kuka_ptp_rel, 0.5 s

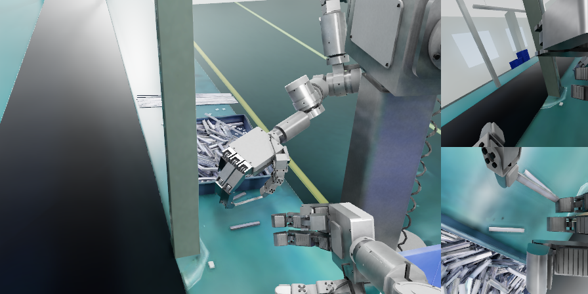R joints -99 111 -156 86 110 37 38, 370 55 68, 2 -2 -100, -99 -10 -2, 66, tips -58 -53 144, -82 -139 145, -48 -139 137, -5 -90 64. L joints -82 -47 -129 91 -113 -125 -10, 368 430 209, 94 1 -33, 1 -100 1, 128, tips -61 47 147, -94 190 126, -73 218 119, -11 105 32. Camera 510 944 710, -7 -87 -49, -100 8 0

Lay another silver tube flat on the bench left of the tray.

R: PTP_REL {A1 -2.41, A2 14.29, A3 5.92, A4 -23.31, A5 -26.67, A6 2.31, A7 15.73}
R: GRIP(64.9)
L: GRIP(128.2)
